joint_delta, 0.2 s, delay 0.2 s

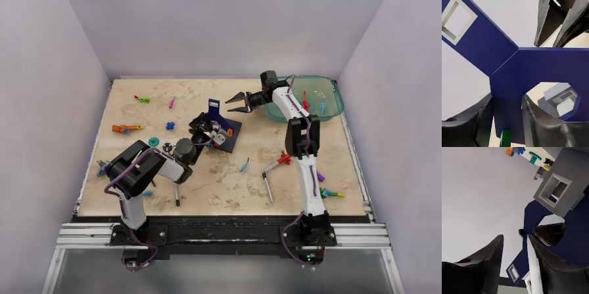R joints 12 149 134 -53 -64 82, 493 -26 135, -4 92 -39, -85 -24 -47, 32. L joints -38 107 36 80 -12 49, 410 68 167, 90 -42 13, -21 -67 -72, 33. Camera -155 12 954, 48 0 -87, 0 -100 0

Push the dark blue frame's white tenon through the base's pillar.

R500500500500500500501 L511507485542544501467
